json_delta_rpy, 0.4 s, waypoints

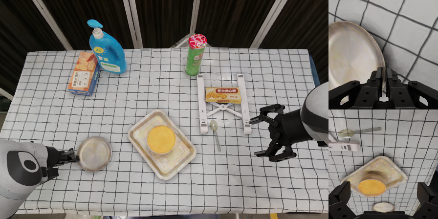R 403 -247 250, -5 49 -87, -100 -10 0, 85. L 318 359 36, 15 -32 -94, -42 84 -35, 5. Camera 227 -13 839, 38 5 -92, 10 -100 -2

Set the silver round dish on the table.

{"right": {"position": {"x": -0.2, "y": 0.1, "z": 0.2}, "rotation": {"roll": -0.6, "pitch": -0.1, "yaw": 0.1}}, "left": {"position": {"x": 0.4, "y": 2.4, "z": -5.3}, "rotation": {"roll": 0.8, "pitch": 0.1, "yaw": 0.6}, "grip": 0.00}}
